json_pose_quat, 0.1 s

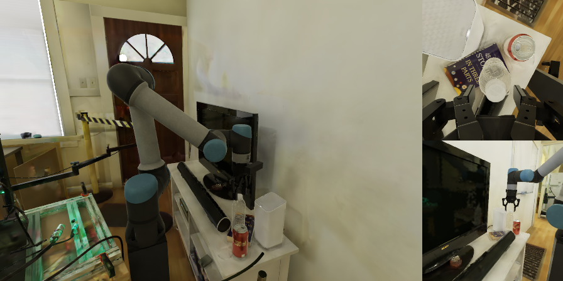R 394 -60 227, 0 0 -100, -94 -34 0, 54. Camera -44 -722 676, 40 88 -25, 91 -42 0
{"arm": {"position": [0.394, -0.060, 0.227], "rotation": [0.002, 0.819, -0.574, 0.000], "gripper": 0.054}}

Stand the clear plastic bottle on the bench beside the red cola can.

{"arm": {"rotation": [0.002, 0.819, -0.574, -0.001], "gripper": 0.050}}
